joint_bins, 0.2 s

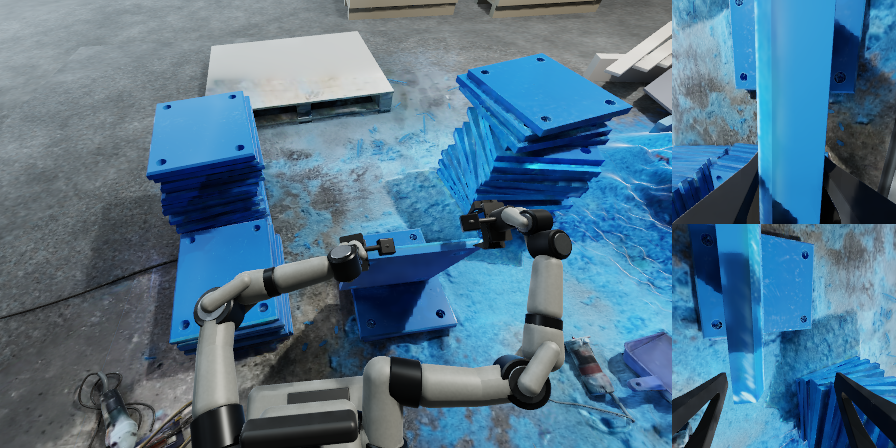R joints -26 92 14 -84 25 -19 -95, 441 -490 612, 40 25 -88, 91 3 42, 84. L joints -89 8 -54 -102 27 83 -45, 424 -161 543, 35 -24 -90, -93 -5 -35, 31. Camera -53 -66 1318, 62 -4 -78, -9 -100 -2

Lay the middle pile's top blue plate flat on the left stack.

95 129 84 133 130 123 132 242 128 128 128 128 128 128 128 0
